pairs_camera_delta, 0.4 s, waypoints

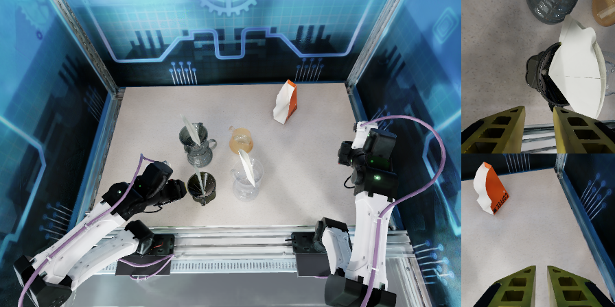R 370 -20 786, 17 -35 92, 98 15 -13, 9. L -175 127 851, 33 6 94, 89 -35 -29, 27. Camera 941, -2 -49 -87

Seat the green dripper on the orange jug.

R: position x=-3 y=-11 z=-9 rotation rx=+3.4 ry=-0.4 rz=-2.1 grip=+1 | L: position x=+0 y=+0 z=+0 rotation rx=-0.3 ry=+0.1 rz=-0.1 grip=-1
